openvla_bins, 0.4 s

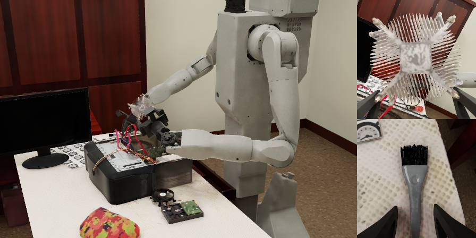R -320 80 2307, -57 79 20, -16 -35 92, 42. L -138 -14 1721, -50 -51 70, 82 -54 20, 82. Base. Head 0 48. Camera 881, 0 -94 -34

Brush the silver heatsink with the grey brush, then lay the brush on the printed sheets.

126 128 128 127 127 129 110 128 128 128 128 128 128 198 128 128 128 128 128
